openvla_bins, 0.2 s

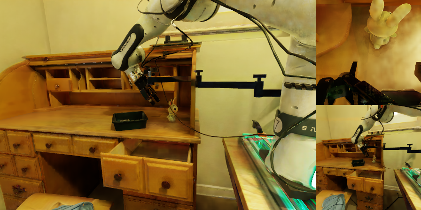R -7 -10 880, 59 81 3, -25 22 -94, 83. Camera 266, -3 -98 -20

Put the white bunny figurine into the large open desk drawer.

131 131 129 128 128 127 255
